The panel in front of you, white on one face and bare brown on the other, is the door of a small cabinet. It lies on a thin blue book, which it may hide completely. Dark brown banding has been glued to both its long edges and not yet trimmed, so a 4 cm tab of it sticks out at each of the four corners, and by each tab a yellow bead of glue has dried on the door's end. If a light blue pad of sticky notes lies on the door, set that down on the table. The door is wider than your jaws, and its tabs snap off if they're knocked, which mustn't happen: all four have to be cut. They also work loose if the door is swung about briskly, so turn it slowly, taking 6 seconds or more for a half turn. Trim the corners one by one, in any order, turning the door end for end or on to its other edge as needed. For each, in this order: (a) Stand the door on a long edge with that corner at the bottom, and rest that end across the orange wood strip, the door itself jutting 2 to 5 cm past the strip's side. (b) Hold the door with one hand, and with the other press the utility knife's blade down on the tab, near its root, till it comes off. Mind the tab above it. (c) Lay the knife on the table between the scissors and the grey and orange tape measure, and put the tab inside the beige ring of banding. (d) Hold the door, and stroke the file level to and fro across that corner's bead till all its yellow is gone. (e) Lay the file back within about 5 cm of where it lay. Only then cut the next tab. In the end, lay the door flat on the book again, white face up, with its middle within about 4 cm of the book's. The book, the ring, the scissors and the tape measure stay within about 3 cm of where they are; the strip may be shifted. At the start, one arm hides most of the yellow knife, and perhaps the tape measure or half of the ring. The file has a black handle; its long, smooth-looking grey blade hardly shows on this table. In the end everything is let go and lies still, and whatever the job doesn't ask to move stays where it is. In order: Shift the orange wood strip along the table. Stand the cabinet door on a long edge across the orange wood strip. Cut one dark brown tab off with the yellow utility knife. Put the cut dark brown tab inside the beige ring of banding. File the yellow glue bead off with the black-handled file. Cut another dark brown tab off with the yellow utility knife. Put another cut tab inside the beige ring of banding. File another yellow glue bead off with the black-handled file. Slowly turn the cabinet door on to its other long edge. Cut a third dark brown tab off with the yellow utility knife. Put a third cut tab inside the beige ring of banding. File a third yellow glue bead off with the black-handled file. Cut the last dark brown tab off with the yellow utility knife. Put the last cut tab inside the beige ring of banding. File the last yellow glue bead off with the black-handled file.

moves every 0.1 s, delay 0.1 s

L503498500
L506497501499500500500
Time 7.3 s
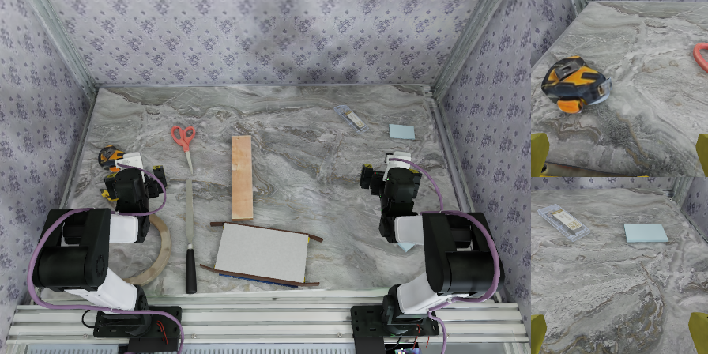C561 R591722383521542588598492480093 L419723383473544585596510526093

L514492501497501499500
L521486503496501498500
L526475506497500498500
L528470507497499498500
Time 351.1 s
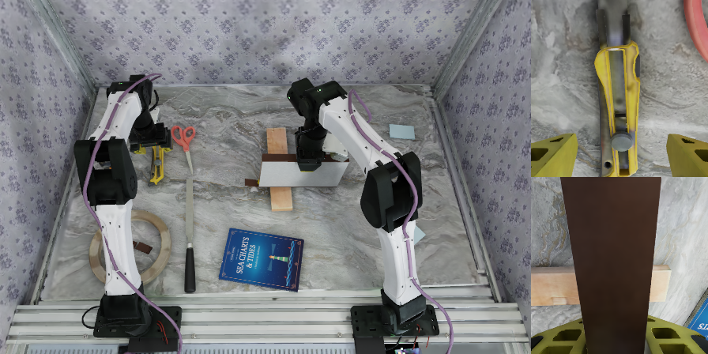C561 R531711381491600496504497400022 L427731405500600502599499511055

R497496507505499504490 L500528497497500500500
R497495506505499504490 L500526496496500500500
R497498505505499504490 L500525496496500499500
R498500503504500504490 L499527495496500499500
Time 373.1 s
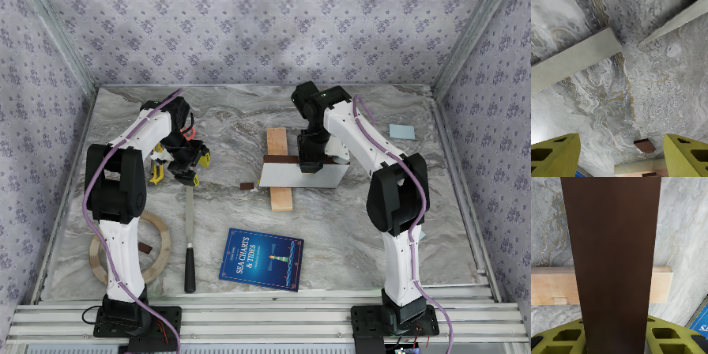C561 R532711381488599499504499400022 L465728383534594490533499594051

R499505501 L539484494498472488500
R499505501 L539488497499477490500
R499505501 L536491501500482491500
R498505501 L530492503501487492500
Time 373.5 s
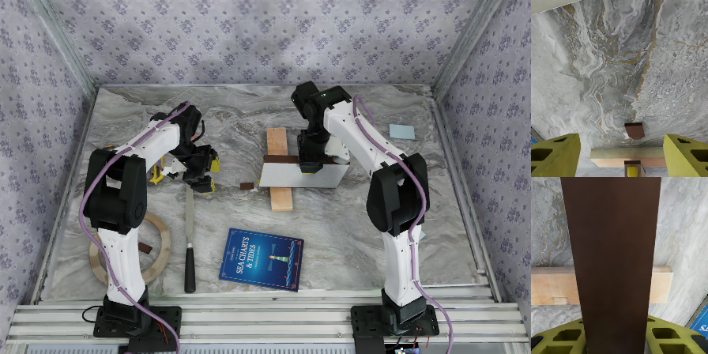C561 R532711381488599499504499400022 L475729380541591495509501600051

R498505501 L525492503501491493500
R499505501 L521492503501493494500
R499505501 L520493501501495494500
R499505501 L518495500501497495500
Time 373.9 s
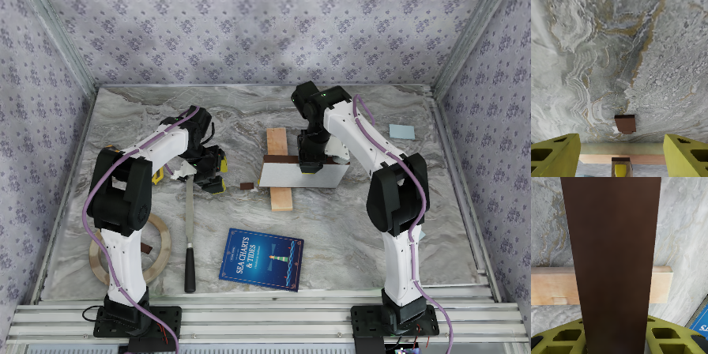C561 R532711381488599499504499400022 L480730381542591498503501600051

R498505501 L517497498500498495500
R498505501 L514497498500498496500
R499505501 L513499497499498496500
R499505501 L513500496499498496500
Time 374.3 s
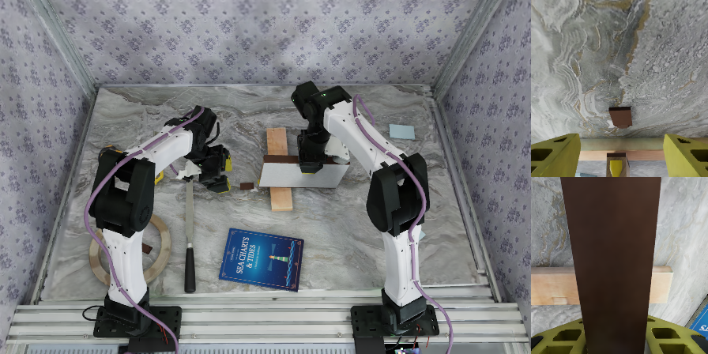C561 R532711381488599499504499400022 L483729382543590500502499600051

R499505501 L512501496498499496500
R498505501 L510501496498499497500
R498505501 L509501496498499497500
R499505501 L508501496498499497500
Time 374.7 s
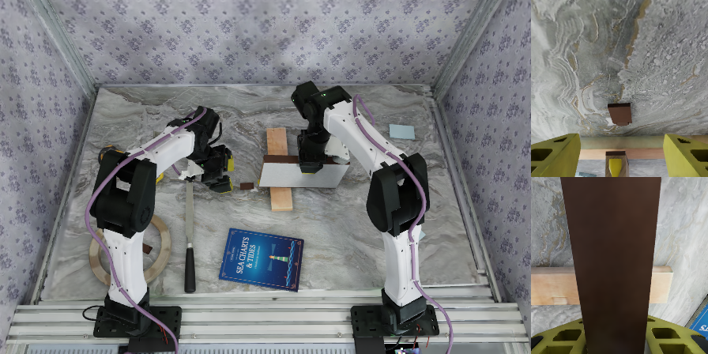C561 R532711381488599499504499400022 L484729382544590501502498600051

R499505501 L507501497498499497500
R499505501 L507501496498499497500
R499505501 L507501496498499497500
R499505501 L506501496498499497500
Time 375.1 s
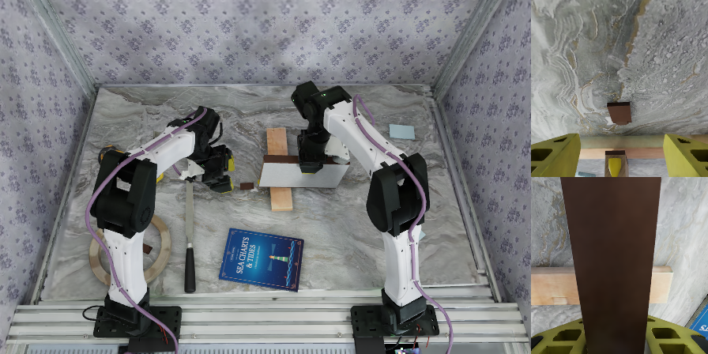C561 R532711381488599499504499400022 L485729382544590501501498600051

R498505501 L504501496498499497500
R498505501 L502501498
R498505501
R499505501
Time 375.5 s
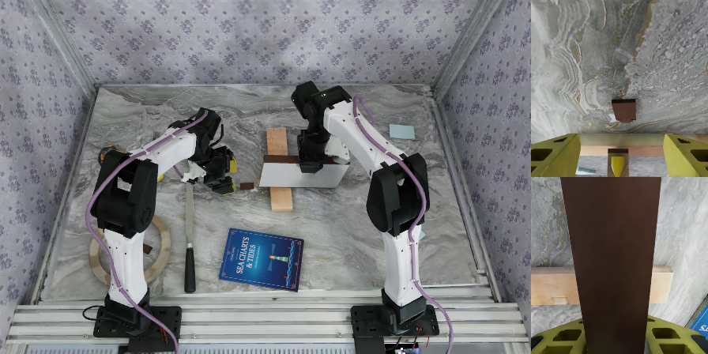C561 R532711381488599499504499400022 L486730381546589500500500600051

R499505501
R499505501
R499505501
R499505501 L501502500500500501493
R498505501 L502504500500500501493
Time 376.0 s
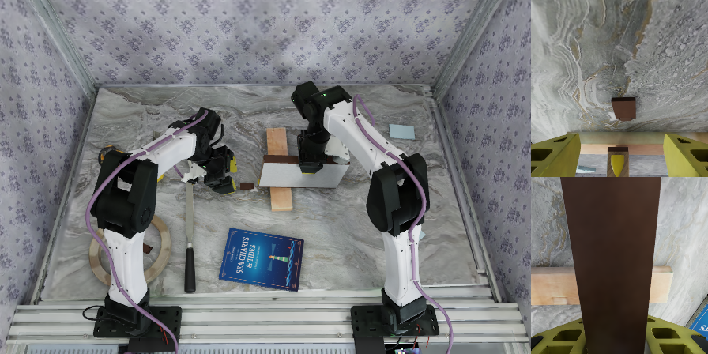C561 R532711381488599499504499400022 L486730381547588500500500600050

R498504501 L506509500
R498505501 L509514500
R499505501 L512518500
R499505501 L511518500
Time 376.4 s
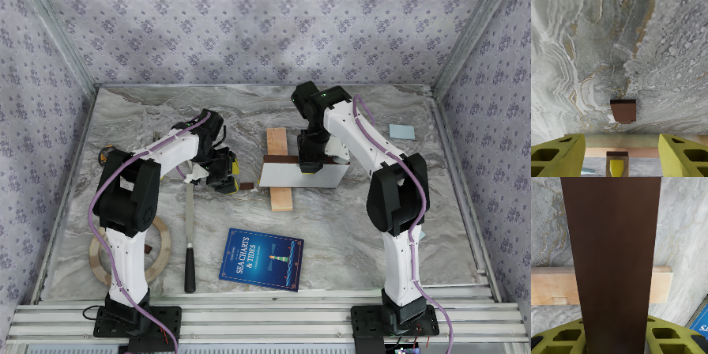C561 R532711381488599499504499400022 L488732381547588499501500600045

R499505501 L509515502
R499505501 L507512503
R499505501 L506510503
R498505501 L505510502
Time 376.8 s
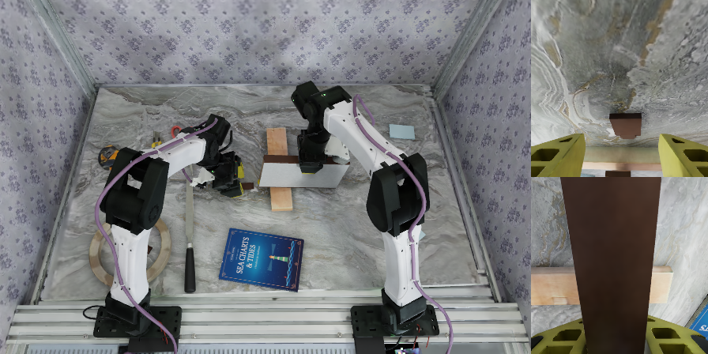C561 R532711381488599499504499400022 L492736381547588499501501600045

R498505501 L505510501
R499505501 L503508501
R499505501 L503508501
R499505501 L502508501
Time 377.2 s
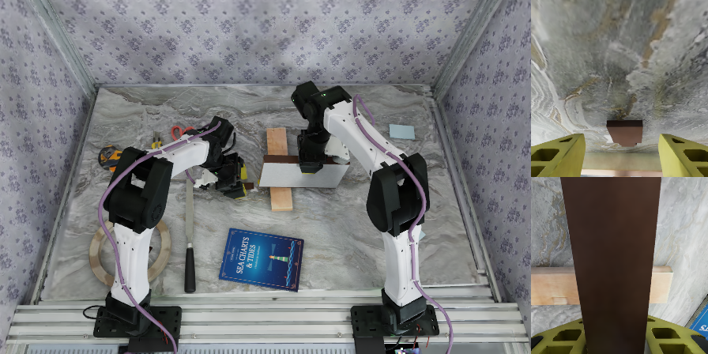C561 R532711381488599499504499400022 L493738381547588499501501600045

R498505501 L501507501
R499505501 L500506501
R499504501 L499504501
R499505501 L499504500
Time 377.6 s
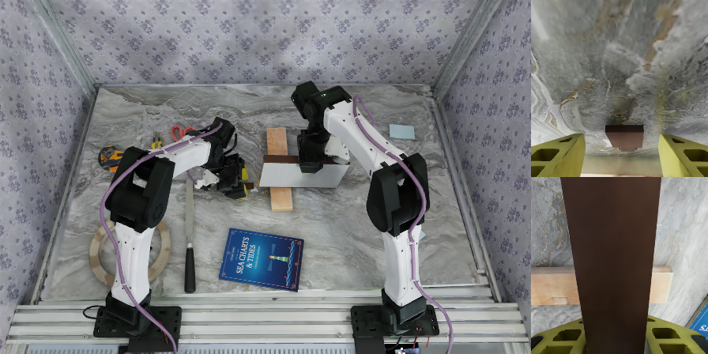C561 R532711381488599499504499400022 L494739381548588499501501600045

R498505501 L499504500
R498505501 L499504500
R499505501 L498504500
R499505501 L497504500
R499505501 L497503500
R498505501 L498503500
R498505501 L498503500
R499505501 L498503500
R499505501 L498503500
R499505501 L498503500
R498505501 L498503500
R498505501 L498503500
R499505501 L498502500
R499505501 L498503500
R499505501 L499502500
R498505501 L498502500500500501460
R499505501 L499503500500500501460
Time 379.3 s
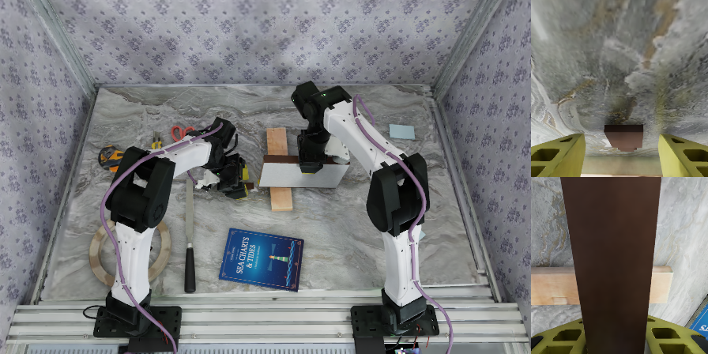C561 R532711381488599499504499400022 L494739381548588500501500600034

R499505501 L499502497499500501476
R499505501 L498502497499500501481
R498505501 L498502497499500501480
R498505501 L498502497499500501481
R499505501 L497499497
R499505501 L495496497
R499505501 L489488497
R498505501 L484480497
R499505501 L479472496
R499505501 L475464495
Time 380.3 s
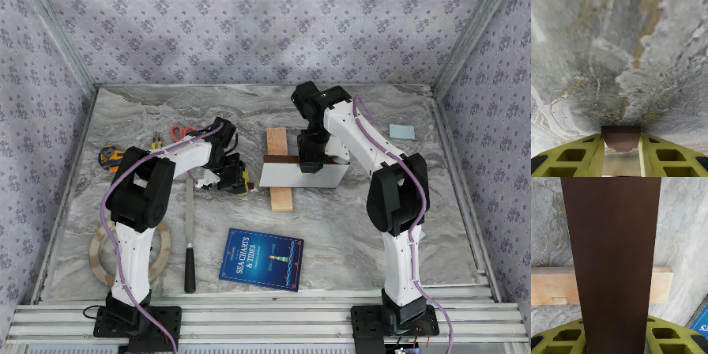C561 R532711381488599499504499400022 L494739381547588500501500600020

R499505501 L477462498
R498505501 L483459502503501498490
R499505501 L492461505505501496490
R499505501 L497463508506501495490
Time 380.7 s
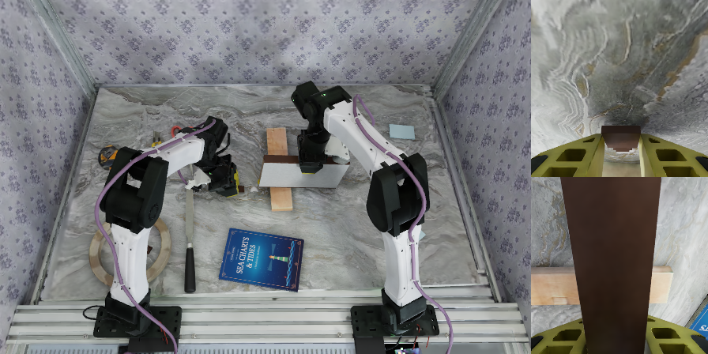C561 R532711381488599499504499400022 L487738378542591495499506600020

R499505501 L500465510507501494490
R498505501 L500466511507501494490
R498505501 L500466512508501494490
R499505501 L500466512508501494490
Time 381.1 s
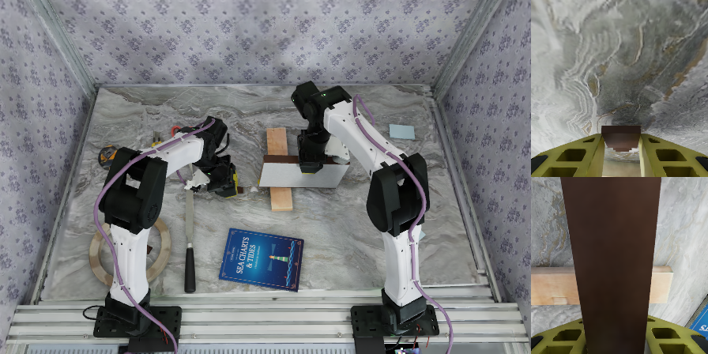C561 R532711381488599499504499400022 L487737378541591494500507600020

R499505501 L502468511507501494490
R499505501 L504475509505501495490
R498505501 L505486504503501496490
R499505501 L504496499500501497490
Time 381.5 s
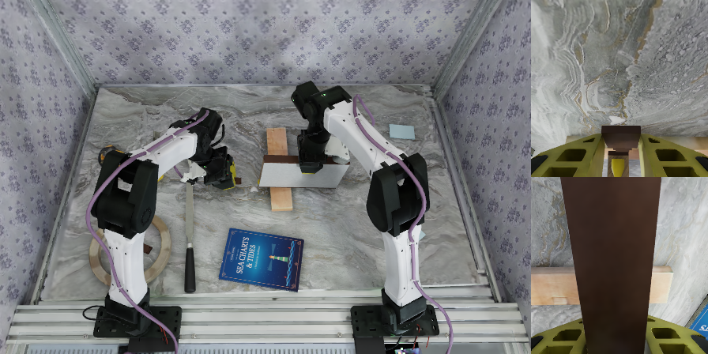C561 R532711381488599499504499400022 L486729381544590500500500600020

R499505501 L502500498
R499505501 L502501498
R498505501 L501502499
R498505501 L500502499
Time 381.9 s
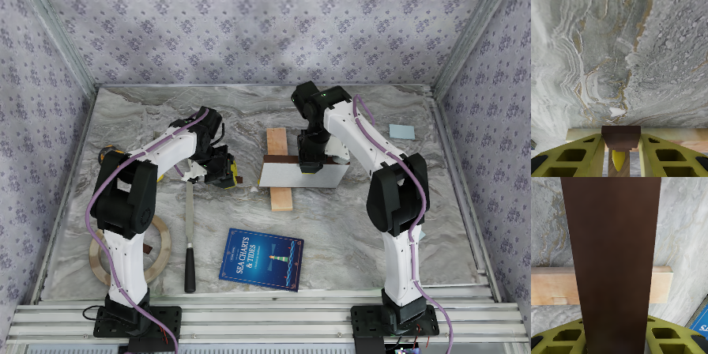C561 R532711381488599499504499400022 L487728381546589500501500600020

R499505501 L500502500
R499505501 L500502500
R499505501 L499502500
R498505501 L499502500
R499505501 L499502500
R499505501 L499502500
R499505501 L500502500
R498505501 L494500495500501501490
R498505501 L488498490500502502490
R499505501 L478494481500503504490
R499505501 L470487474501505505490
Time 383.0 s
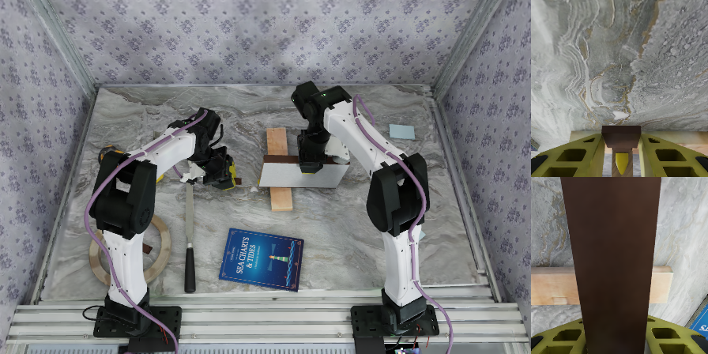C561 R532711381488599499504499400022 L485729379546589499501501600020

R499505501 L468484472502506506490
R499505501 L466485471502507507490
R499505501 L464489470501507509490
R499505501 L461491467501507510490
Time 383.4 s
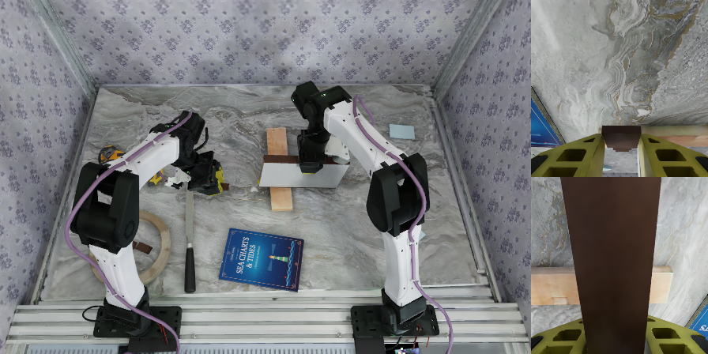C561 R532711381488599499504499400022 L475723371544590499506499600020

R498505501 L468495474500506509490
R498505501 L468495473500507509490
R499505501 L466496472500507510490
R499505501 L460496466500508511490
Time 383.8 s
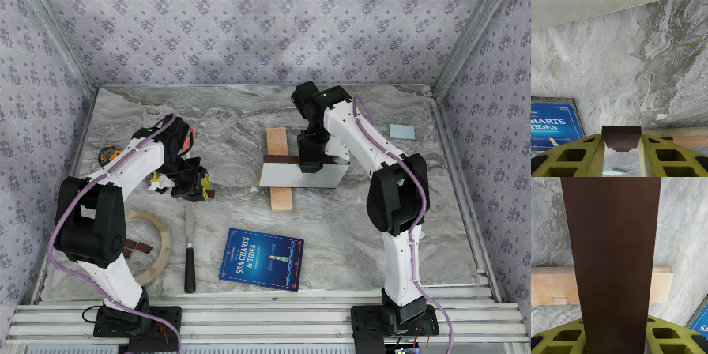C561 R532711381488599499504499400022 L468720365541591498510498599020

R499505501 L467496472500506510490
R498505501 L467499472500507510490
R499505501 L466504470499508510490
R499505501 L460506464499508511490
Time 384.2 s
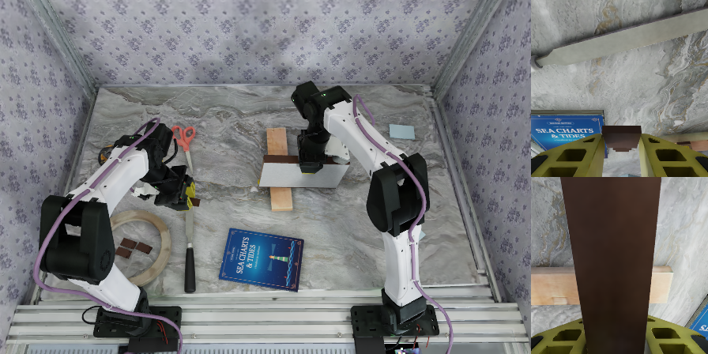C561 R532711381488599499504499400022 L458718356536593498515496599020

R499505501 L467504472499507510490
R498505501 L467503472499508510490
R499505501 L466505471499509510490
R499505501 L460508464498509511490
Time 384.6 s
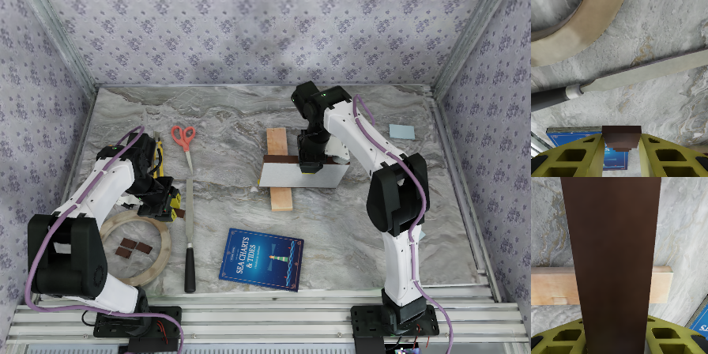C561 R532711381488599499504499400022 L450718350531595498519496598020

R499505501 L467506469498508509490
R498505501 L467505470499508510490
R498505501 L466506469499509510490
R499505501 L461507464498510511490
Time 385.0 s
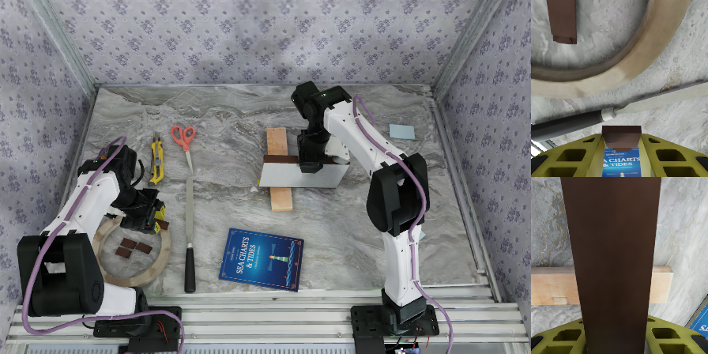C561 R532711381488599499504499400022 L439719341526597499524495597020

R499505501 L469506470497509509490
R499505501 L470510470497510509490
R498505501 L470515470497510509490
R498505501 L473514473497508509490
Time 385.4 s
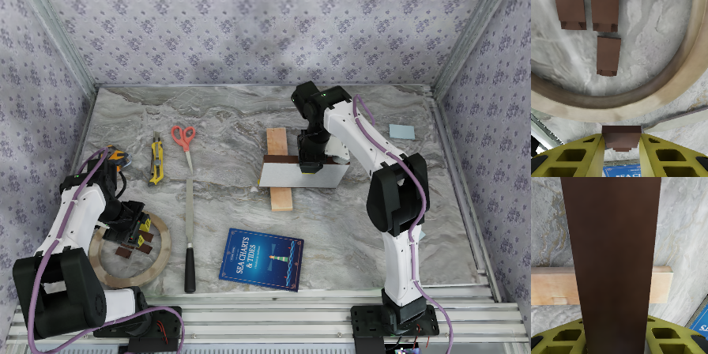C561 R532711381488599499504499400022 L430721333521598498528496596020

R499505501 L480518482498507508490
R499505501 L486522490498507507490
R499505501 L489523494499505506490
R498505501 L489522499500504506490
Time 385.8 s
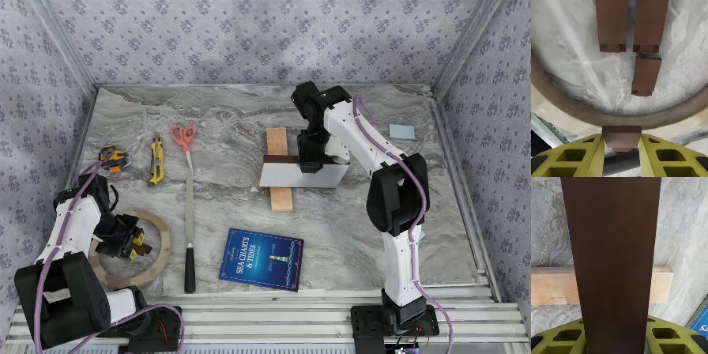C561 R532711381488599499504499400022 L427726328519598496533498595020

R499505501 L490520502500503506490
R499505501 L490520501499502505490
R499505501 L491518500499502505490
R498505501 L491517500499501505490
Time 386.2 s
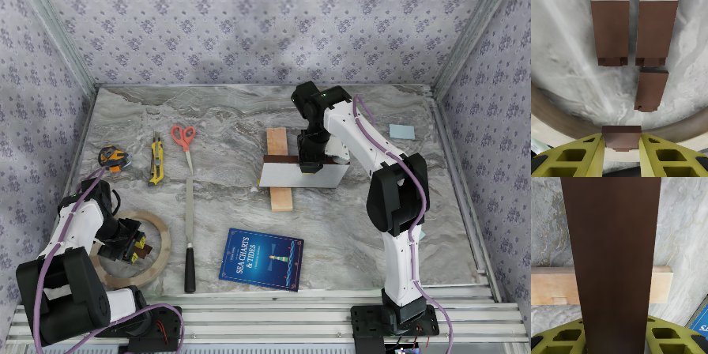C561 R532711381488599499504499400022 L427730329518598497534497594020

R498505501 L492513500499501505490
R499505501 L492513500498501505490
R499504501 L492514499498501505490
R499505501 L493514498497501504490
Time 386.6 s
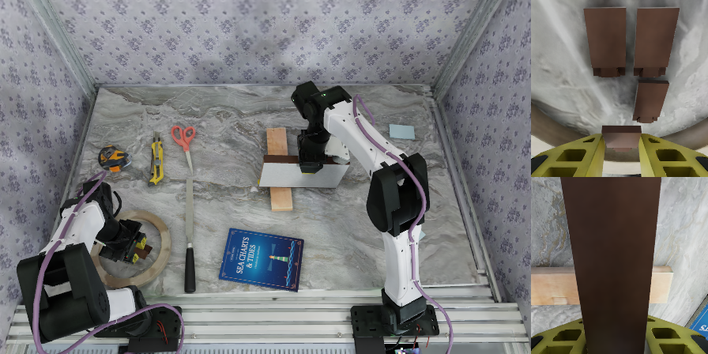C561 R532711381488599499504499400022 L427733329518598498534496594020

R499505501 L493512497497501504490
R499505501 L493509498498501505490
R499505501 L493507497498501505490
R498505501 L493507496497501504490
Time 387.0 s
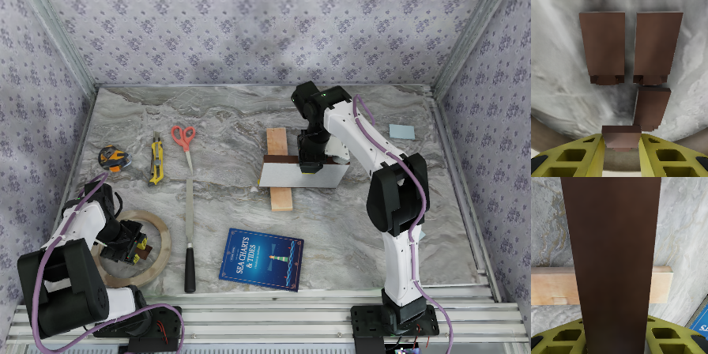C561 R532711381488599499504499400022 L427734329518598498534496594020

R498505501 L493506497497501504490
R499505501 L493506497497501504490
R499505501 L494505497498501504490
R499505501 L496504497499501503490
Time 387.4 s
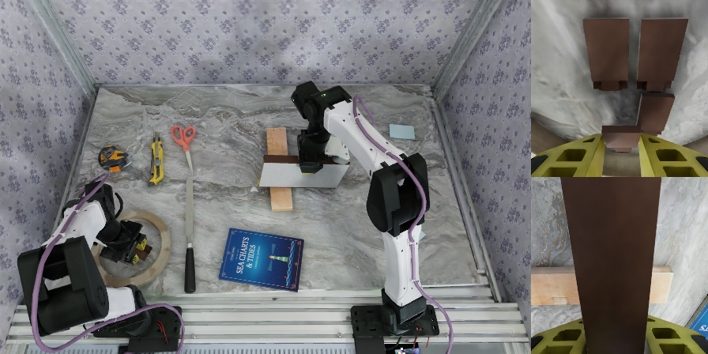C561 R532711381488599499504499400022 L426735329516599496534498594020

R499505501 L498502498
R499505501
R498505501
R498505501
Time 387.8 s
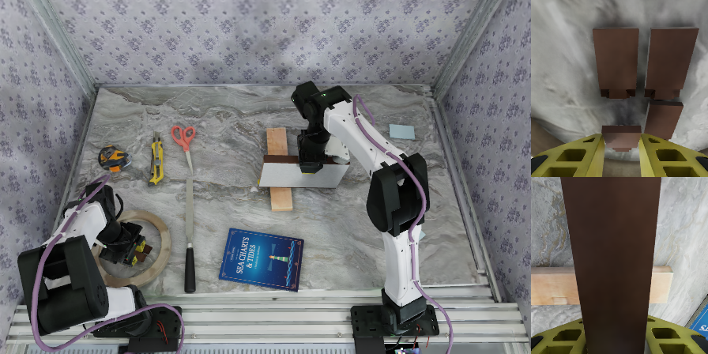C561 R532711381488599499504499400022 L425736328514599495535500594020

R499505501
R499505501 L501500501500500500525
R499505501 L501500501500500500525
R499505501 L501500500500500500521
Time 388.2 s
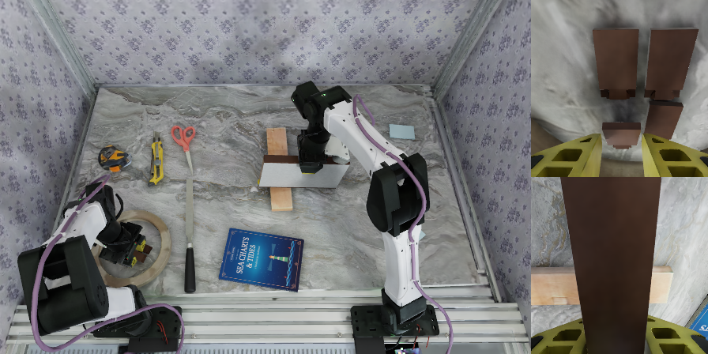C561 R532711381488599499504499400022 L425736328514599496535499594033

R499505501
R498505501
R498504501
R499505501 L500493500
R499505501 L500486500
R499505501 L500469500
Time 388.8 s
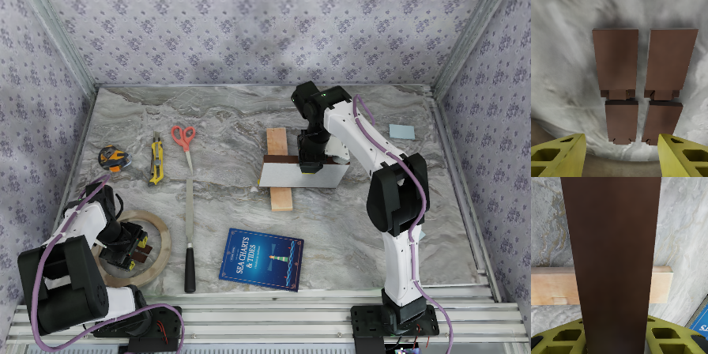C561 R532711381488599499504499400022 L425736328514599495535500594044

R499505501 L500452501
R499504501 L503448500503503502500
R499504501 L508453494503505503500
R499505501 L516470487504510506500
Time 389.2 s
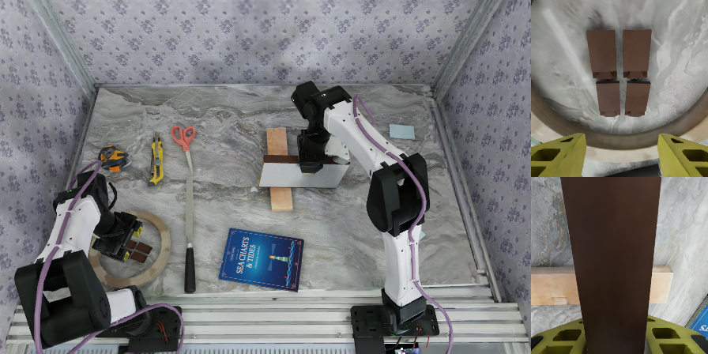C561 R532711381488599499504499400022 L424723331511599501537495593044

R499505501 L520480487506513508500
R499504501 L520488490510515511500
R499504501 L518494490511514512500
R499504501 L516498491512512512500
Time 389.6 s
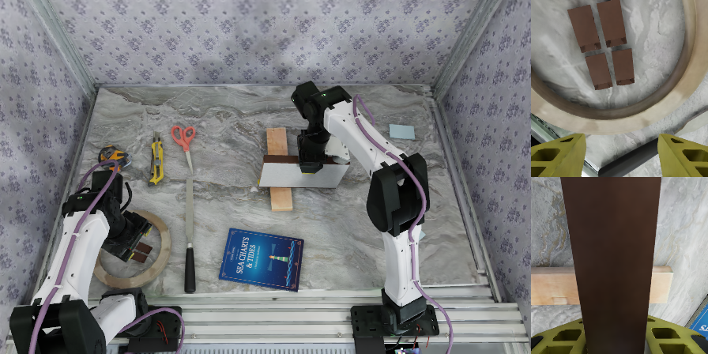C561 R532711381488599499504499400022 L432718328503599510556490582044

R499505501 L514497496514511513500
R499505501 L513496500516511513500
R499504501 L513495503517510512500
R499504501 L512493506518509512500
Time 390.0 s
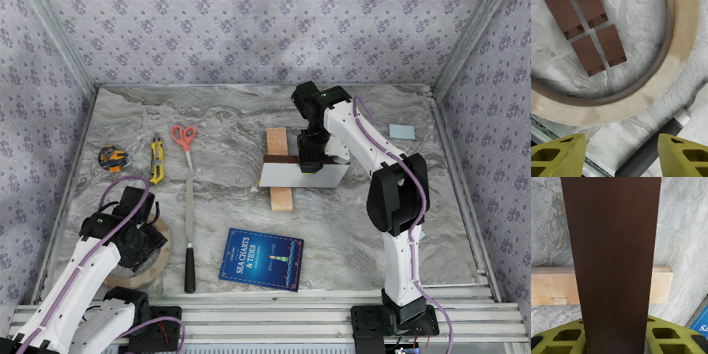C561 R532711381488599499504499400022 L438719325496598520571489569044

R499505501 L511492507518508511500
R499504501 L511491508519508511500
R499505501 L511490508520507510500
R499505501 L512489508521507510500
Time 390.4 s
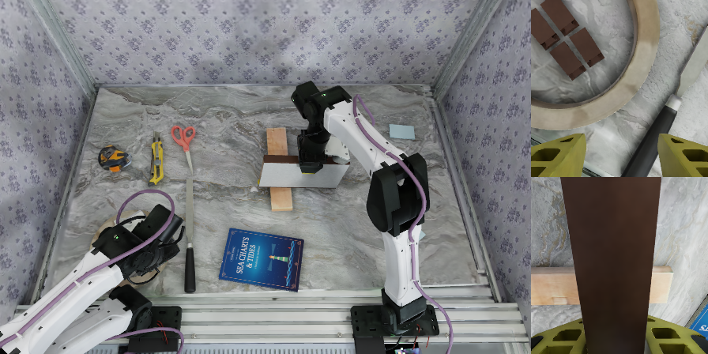C561 R532711381488599499504499400022 L444718324490593535585490552044

R499504501 L512488509521508509500
R499504501 L512491509521508509500
R499505501 L513493508522509509500
R499505501 L514500508522510510500
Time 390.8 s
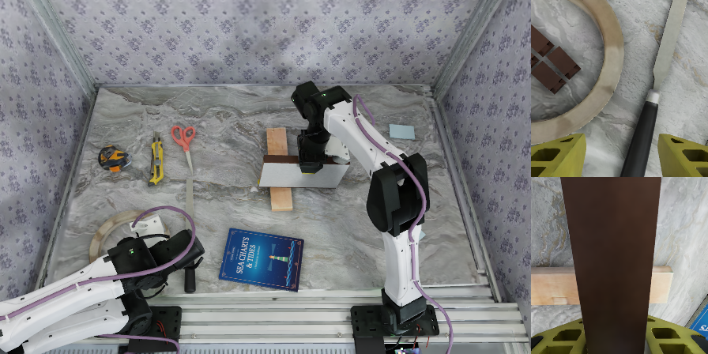C561 R532711381488599499504499400022 L450717323489585552593491535044

R499505501 L515503508521509509500
R499505501 L510501509518504505500
R499504501 L510500510516503502500
R499504501 L510500509515503500500
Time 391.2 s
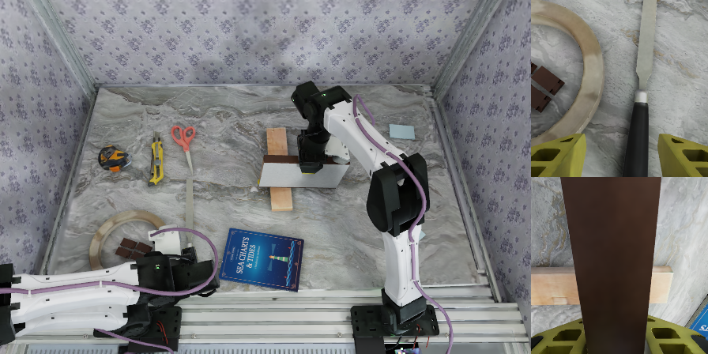C561 R532711381488599499504499400022 L454720323487574566598500520044

R498504501 L510502507513504500500
R499505501 L509501506512504500500
R499505501 L508500506510503499500
R499505501 L507500505509503499500
